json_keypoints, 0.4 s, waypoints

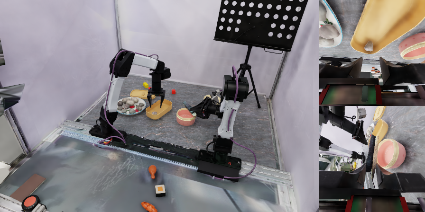R 246 -119 104, 30 94 -18, 33 -28 -90, 32. L 251 108 85, -16 -4 -99, 26 -97 0, 55. Camera -778 -256 817, 79 26 -56, 32 -95 0
{"right": {"points": [209.7, -231.0, 125.6, 237.3, -111.4, 127.7, 254.4, -125.9, 80.5]}, "left": {"points": [269.8, 113.3, 203.0, 260.9, 71.7, 84.7, 241.3, 144.1, 84.5]}}

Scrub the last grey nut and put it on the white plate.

{"right": {"points": [209.7, -231.1, 125.6, 242.6, -115.9, 113.1, 249.2, -121.5, 95.1]}, "left": {"points": [268.8, 115.2, 202.7, 258.9, 73.5, 84.5, 240.0, 146.2, 84.3]}}
